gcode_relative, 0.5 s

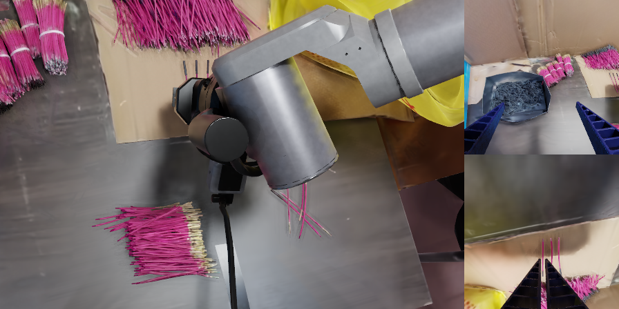R 402 -9 24, 26 -2 -97, 37 93 8, 8. L 352 328 237, 81 -20 -56, -26 -97 -3, 103. Camera 226 141 715, 13 -21 -97, -37 -92 15

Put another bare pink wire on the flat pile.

T1 G91 G1 X-25.1 Y-6.3 Z23.3 A2.2 B0.9 C-9.4 S8.0
